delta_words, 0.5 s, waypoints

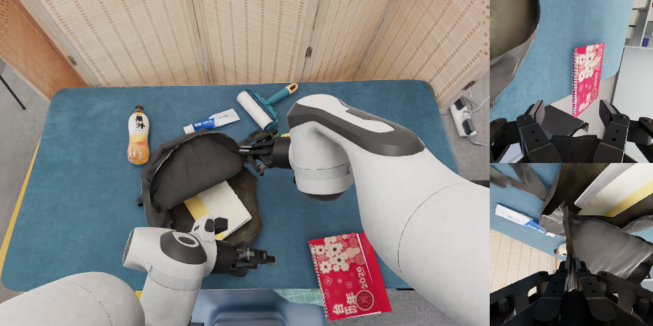R -10 659 318, -76 57 32, -41 -3 -91, 4. L 25 752 50, 80 60 -5, 60 -79 10, 66. Camera 863, -2 92 40, 100 2 0

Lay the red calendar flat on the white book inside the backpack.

R down 1 tipaway 0 close 4 L right 60 down 20 near 40 tipaway 2 cw 1 tipright 1 close 1
